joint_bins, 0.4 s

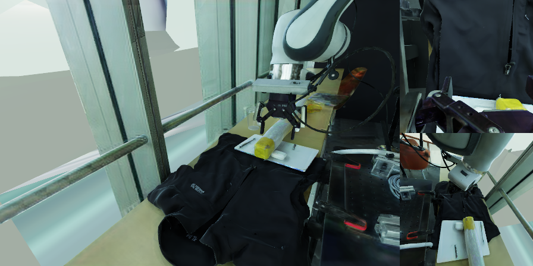R joints -2 10 3 -138 18 147 73, 492 30 182, -1 17 -99, 100 5 0, 90. Camera 339 608 474, 57 -71 -42, -80 -60 -8

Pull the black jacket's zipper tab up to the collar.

129 131 128 131 127 129 134 255
